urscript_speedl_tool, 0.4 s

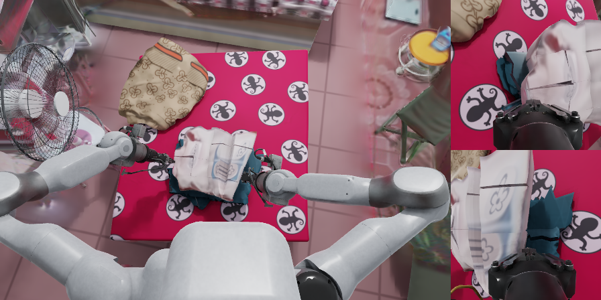R 56 1151 285, -38 88 29, 89 43 -12, 0. L -211 1156 351, 48 87 9, 85 -44 -30, 0. Camera 1277, 0 94 33, 100 0 0

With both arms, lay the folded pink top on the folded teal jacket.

speedl(in_tool([-0.034, -0.009, 0.024, 0.01, 0.05, -0.02]), a=5) # right
rq_move(255) # right
speedl(in_tool([-0.034, -0.020, 0.007, 0.00, 0.05, 0.02]), a=5) # left
rq_move(255) # left
